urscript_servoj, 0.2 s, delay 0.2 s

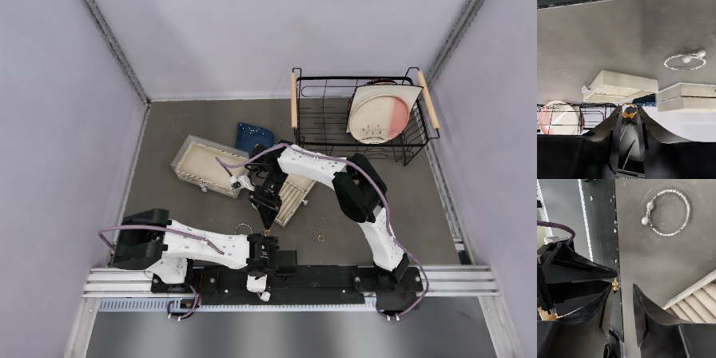R joints 50 125 98 -67 -48 -27, 156 55 93, -61 46 -65, 70 -6 -71, 26. L joints -90 87 50 -50 -27 98, 113 51 82, 45 -5 -89, 12 99 1, 20. Camera -160 18 946, 48 3 -88, 0 -100 -3
servoj([0.8646, 2.1749, 1.7134, -1.1618, -0.8463, -0.4747]) # right
rq_move(180) # right
servoj([-1.5646, 1.5179, 0.8653, -0.8662, -0.4792, 1.7170]) # left
rq_move(197) # left

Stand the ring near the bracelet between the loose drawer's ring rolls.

servoj([0.8649, 2.1749, 1.7121, -1.1876, -0.8741, -0.4769]) # right
rq_move(182) # right
rq_move(211) # left
